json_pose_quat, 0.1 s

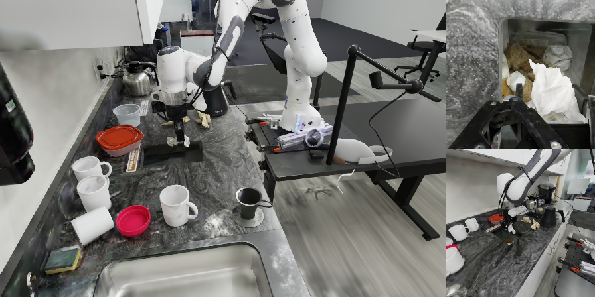R 561 241 42, -1 2 -100, -7 100 2, 59. Camera 518 1109 594, -12 -82 -57, -99 14 -1
{"arm": {"position": [0.561, 0.241, 0.042], "rotation": [0.006, 0.035, -0.999, -0.012], "gripper": 0.059}}

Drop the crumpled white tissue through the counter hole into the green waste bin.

{"arm": {"position": [0.576, 0.241, 0.025], "rotation": [-0.001, 0.027, -1.000, -0.001], "gripper": 0.019}}
